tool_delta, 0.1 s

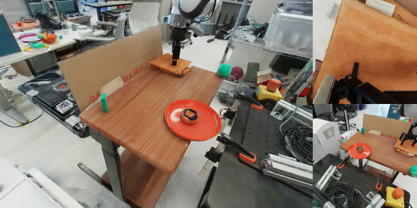R 115 334 733, 1 100 -3, -11 -3 -99, 87. Camera 366, 5 65 76, 100 -7 0

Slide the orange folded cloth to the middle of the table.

R495495520504499497501
